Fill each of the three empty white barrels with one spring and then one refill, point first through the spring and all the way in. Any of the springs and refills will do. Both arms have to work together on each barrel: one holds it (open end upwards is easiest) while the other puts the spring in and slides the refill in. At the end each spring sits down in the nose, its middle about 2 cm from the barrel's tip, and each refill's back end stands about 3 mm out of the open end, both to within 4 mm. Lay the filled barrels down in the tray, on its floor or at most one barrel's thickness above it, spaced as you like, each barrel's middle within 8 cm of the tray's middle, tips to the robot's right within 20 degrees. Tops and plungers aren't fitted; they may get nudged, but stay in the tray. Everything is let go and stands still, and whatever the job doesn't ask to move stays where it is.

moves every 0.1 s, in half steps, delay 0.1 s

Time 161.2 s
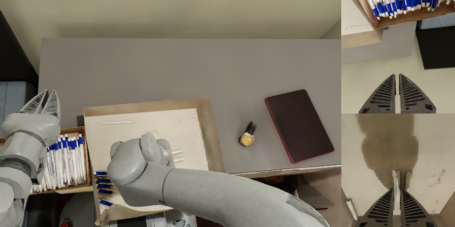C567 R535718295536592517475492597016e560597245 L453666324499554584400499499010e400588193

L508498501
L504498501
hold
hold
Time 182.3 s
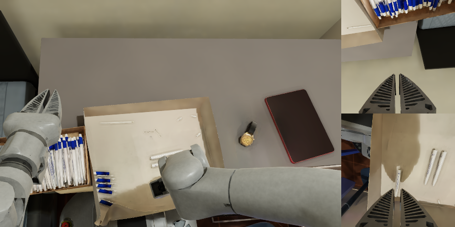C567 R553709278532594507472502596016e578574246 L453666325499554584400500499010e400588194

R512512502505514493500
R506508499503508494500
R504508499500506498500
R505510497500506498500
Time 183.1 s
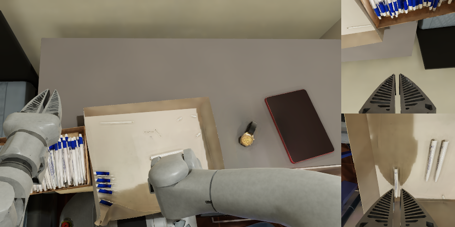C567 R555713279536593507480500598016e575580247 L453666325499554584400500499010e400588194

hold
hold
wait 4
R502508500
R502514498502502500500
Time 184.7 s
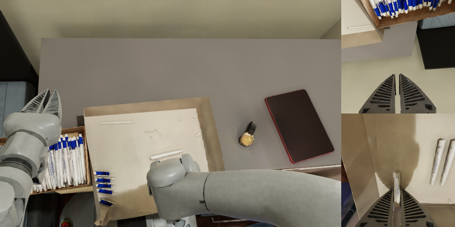C567 R555718277536593507481500598016e574583247 L453666325499554584400500499010e400588194

R503500505
R504502503
R504502503500500500495
R502502502500500500495
R502502502500500500495
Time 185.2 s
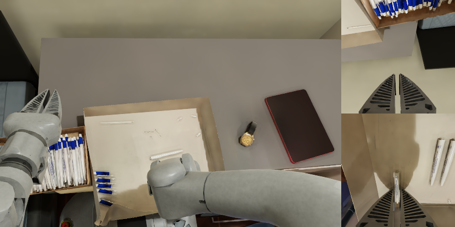C567 R555718278536593507481500598011e574583247 L453666325499554584400500499010e400588194

hold
R500502498498500500495
R500504498498500498495e490496499
R500504500500498498495
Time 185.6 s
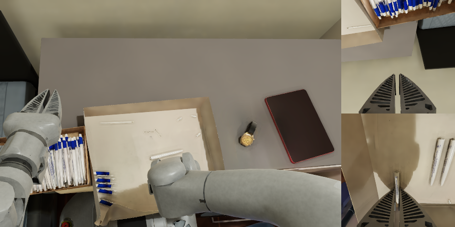C567 R555718278537593507481500598008e573583247 L453666325499554584400500499010e400588194

R500502500500498500495
R500498500500500502495
R500494500500500502507
R500484498
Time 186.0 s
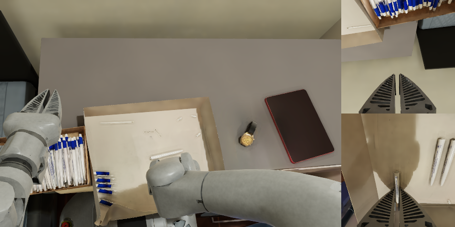C567 R555718278537593507481500598008e573582247 L453666325499554584400500499010e400588194

R500476498
R500482500
R498492500
R499498496
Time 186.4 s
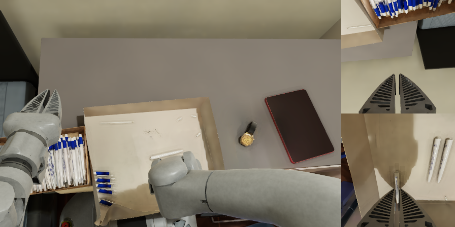C567 R555715278536593508480500598008e573580247 L453666325499554584400500499010e400588194

R498498498
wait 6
R500478502499504504500
R500456502499508508500
R495438509499514518500 L509504495498506502500
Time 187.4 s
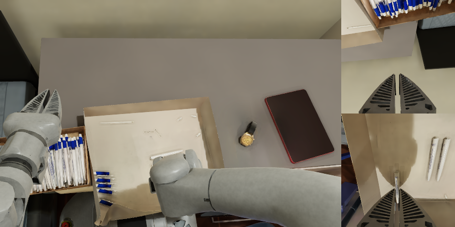C567 R556711278535594506484500599008e577576246 L453666325499554584400500499010e400587193

R490430515498518526500 L516508490496512501500
R494450515499514520500 L509506491496508501500
R488452514499514522500 L520516485495516503500
R478442511496518528500 L544530476493528505500
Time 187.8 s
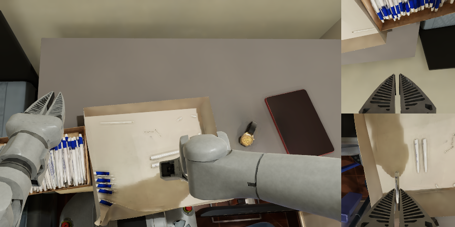C567 R554700280521598501494500600008e588568244 L458667323507556583400499509010e400587193

R473430518500522530500 L548540475493530507500
R471428518500522528500e572488476 L547542481493528507500
R480452513501514518500e549500483 L532532488495520505500
R488456512502516516500 L536532491495518503510
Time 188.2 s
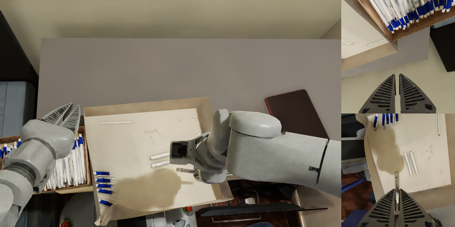C567 R549687283503600499508501600008e600563240 L468675319520560577404496528010e400587194

R476446513501518520500 L544540492493522503510
R477446517501516518500 L542540492493520503506
R475446517504514517500 L539540496493520505500
R467442515503516519500 L545544496493522505500
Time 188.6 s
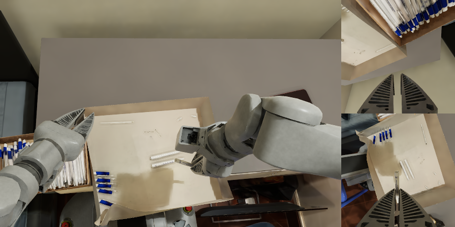C567 R543677285490599500519502598008e606562237 L476682317529564571409496541018e402588198

R467442517503516519500 L543544498493522505500e520518529
R467444519503516519500e524508489 L544544500493520505500e524520532
R464444523506518517500e521512493 L547552499491520505500
R467450519504518517500 L551550499491522505500
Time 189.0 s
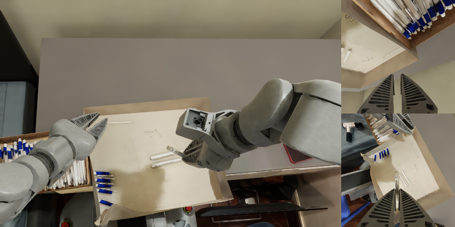C567 R534664289476597504530503595008e610561234 L485690318537568563416495554018e407591204

R465454521502518516500 L550550503491522505500
R460450526504518517500 L551546507493522505500
R459450530506518517500 L551544509493522505500
R479470521504510511500 L532528505495512503500
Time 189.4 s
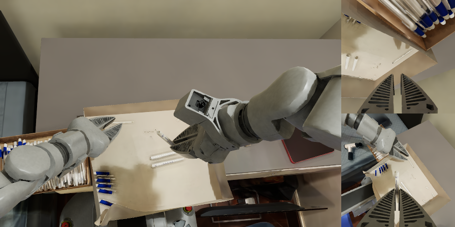C567 R526654292465593509541506591008e612562234 L495700319544572553426496567018e415593213

R476474525504512511500 L535524507495512503500
R459464532504516515500 L545534509493518505500
R450460537506516517500 L555538512493520505500
R450468541506518517500 L563530511493522507500
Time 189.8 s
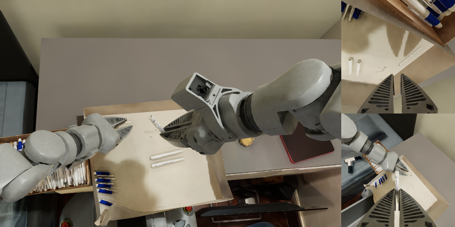C567 R519647298458589516549508587008e612562234 L503706320548575545433498574018e426594220

R452476541506518515500 L566524508493522507500
R460484539504516513500 L560516507493518505500
R472490526503510508500 L540512506495512503500
R478496523503508508500 L534510503497510504500
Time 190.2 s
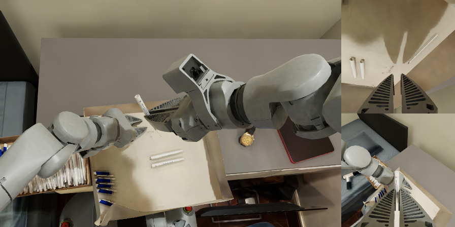C567 R511642304452585523557510582008e611563235 L513710322550579535443500582018e439595226

R478498523503508508500e499522508 L531510498497510506500
R483500522501508506500e499522508 L529508496497508504500
R490508515499508504500 L523506497497506504500e525506506
R492506513499506504500 L515508496497506504500
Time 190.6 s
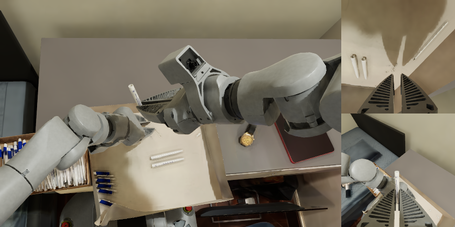C567 R507641308450582526561512579008e611565236 L518711322550581532447499585018e446595229

R490502511501504504500 L515510494
R493502507 L508508497
R495504505 L505510497
R495504505502504502500 L501512496500504500500
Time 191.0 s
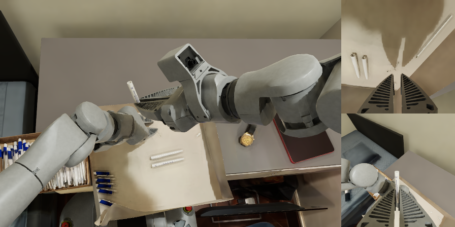C567 R506641309449581527562513578008e611566236 L520712321550581530448500586018e449596229

R495502507 L503514496
R495504505499504504500 L503516496
R497504506 L503512494
R499502506 L501508496
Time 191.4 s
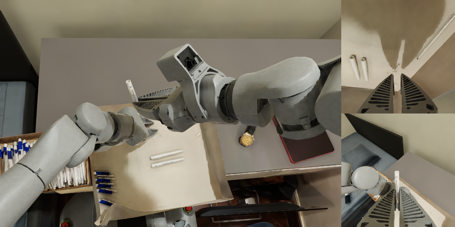C567 R505641310448580528563514576008e611567236 L521713321550581529450500586018e450597229

R499502504 L500504498
R499502504 L500504498
R499502504 L500504498
R499502504 L498504498
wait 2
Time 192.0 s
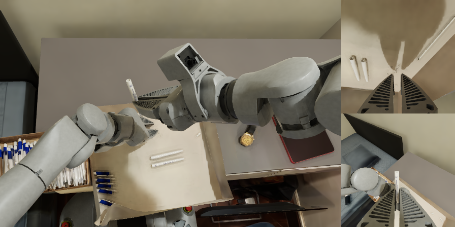C567 R505641310447580529563515576008e611567236 L521714321550581529450500587018e451598229

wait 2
L500504500498500502500
L500508500
L502510500
L502512498
L502510498
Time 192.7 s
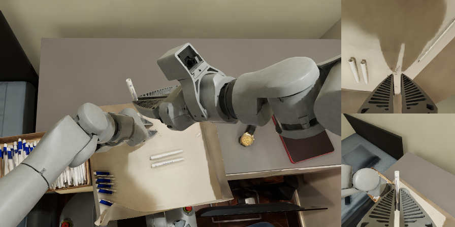C567 R505641310447580529563515576008e611567236 L520716321550582529450500587018e452598229

L502508498
L502506500
L502504500
hold
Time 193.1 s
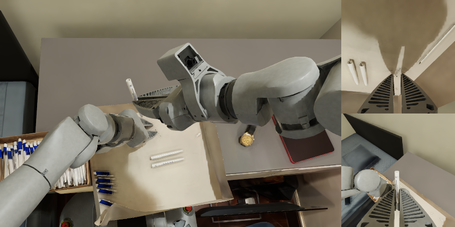C567 R505641310447580529563515576008e611567236 L521717321550582529450500587018e453599229

hold
L502502500
hold
L500502500500500500495
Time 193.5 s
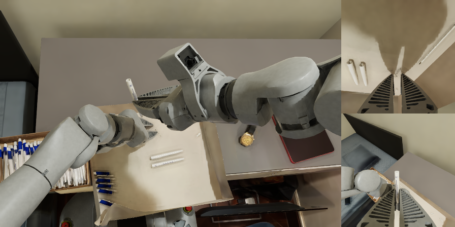C567 R505641310447580529563515576008e611567236 L521717321550582529450500587018e453599229

L500502500500500500495
L500504500500500500495
hold
hold
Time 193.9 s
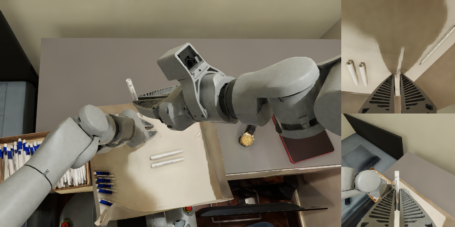C567 R505641310447580529563514576008e611567236 L521718321550582529450500587013e453600229

hold
L500502500
hold
L500502500500500500495
L500502500500500500495
L500502500500500500495
L500502500500500500495
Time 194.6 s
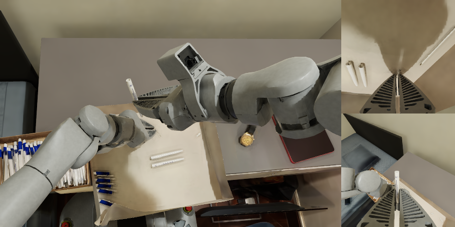C567 R505641310447580529563514576008e611567236 L521718321550582529450500587004e454600229

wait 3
L500502500500500500509
L500496500
L500492500
L501478504503500494500
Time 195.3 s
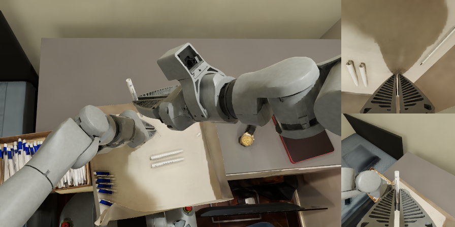C567 R505641311447580529563514576008e611567236 L522718320550582528451501587004e453600229

L498466512503496490500
L507454523505494480500
L510448530508494475500
L508454527506494471500
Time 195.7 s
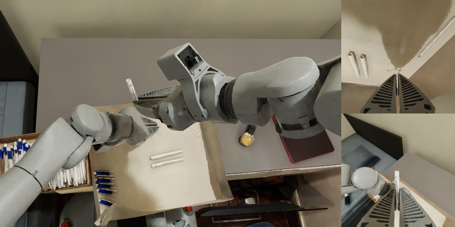C567 R505641311447580529563514576008e611567236 L523710324558575532449502586004e448600228

L507458523506494471500
L503462523506492473500
L501462520504492472500
L499458518504492470500
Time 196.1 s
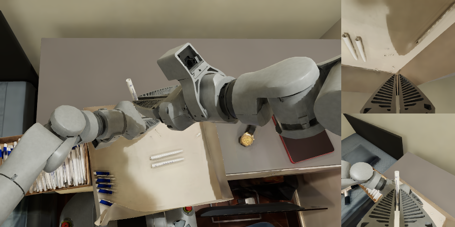C567 R505641311447580529563514576008e611567236 L526702328570561537447509585004e443604226

L491458519504492470500
L488458514502492472500
L486456514500490472500
L482452510500490472500
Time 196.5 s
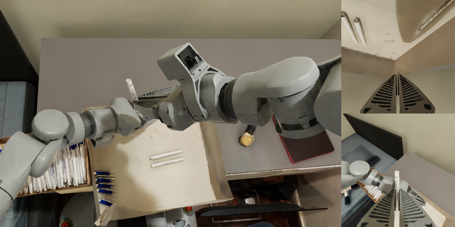C567 R505641311447580529563514576008e611567236 L526692330579545542446518582004e439609223

L479452507500490472500
L475448502500490472500
L474446500500490472500
L468444497498490471500
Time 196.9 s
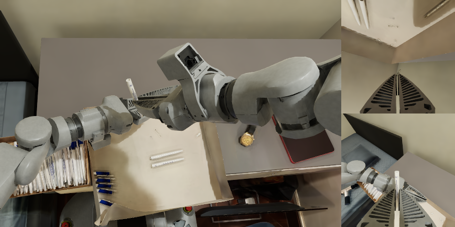C567 R505641311447580529563514576008e611567236 L522682331584529547446528579004e433612220

L464442495496490473500
L459440490496490473500
L457438488496488473500
L454438485494486475500
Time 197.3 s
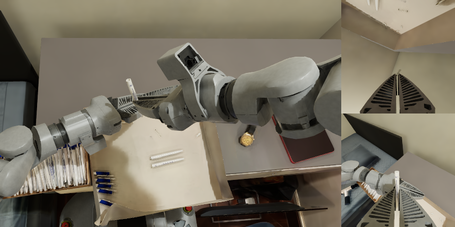C567 R505641311447580529563514576008e611567236 L516670329585513552448541575004e423614213

L450436483494486475500
L446436480494486475500
L444438480493486477500
L445436478493486477500
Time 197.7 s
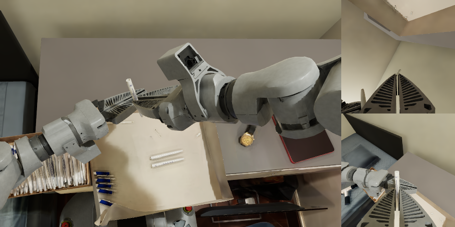C567 R505641311447580529563514576008e611567236 L508656325581501559450553568004e413614203

L443434476493486477500e451500434
L443436476493486479500e455498433
L448448470489486478500
L450446470491484478500
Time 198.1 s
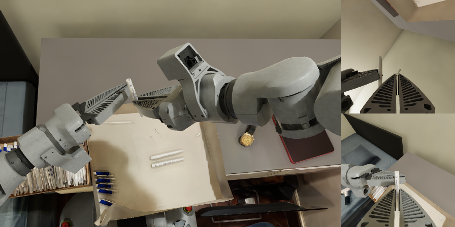C567 R505641311447580529563514576008e611567236 L498642320574491566453564561004e404613192

L447438474493484479500
L451438477493484477500
L452438481495484477500
L462444484497486477500
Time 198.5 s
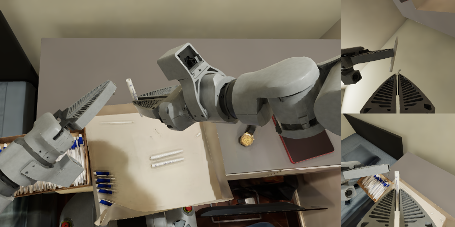C567 R505641311447580529563514576008e611567236 L490629315565482574459574553004e399611182

L469448491498486475500
L484456502500488474500
L495462509502488474500
L513472520504492472500e526560516
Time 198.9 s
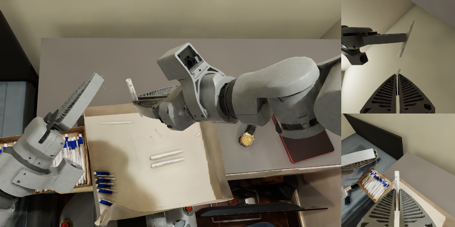C567 R505641311447580529563514576008e611567236 L486620315554472579467580550004e399613180

L525484524506496473500e537568526
L522502517503498482500
L518502513502498488500
L514502514503498490500
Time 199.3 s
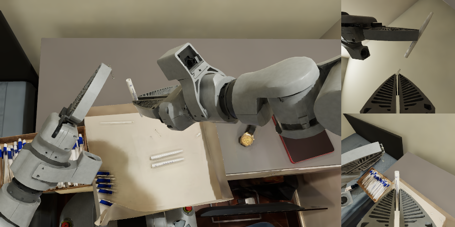C567 R505641311447580529563514576008e611567236 L490618319548463580477582552004e404622184

L516506512503500492500
L515504510501500494500
L511502508
L507500507503498496500
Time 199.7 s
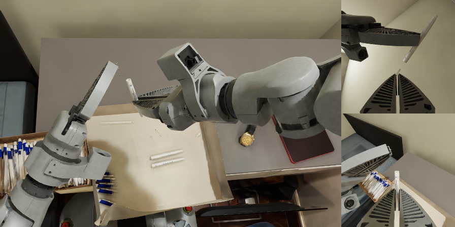C567 R505641311447580529563514576008e611567236 L493619320546460579481583553004e408626186

L505500507
L507502505501500496500
L508504503
L506504503
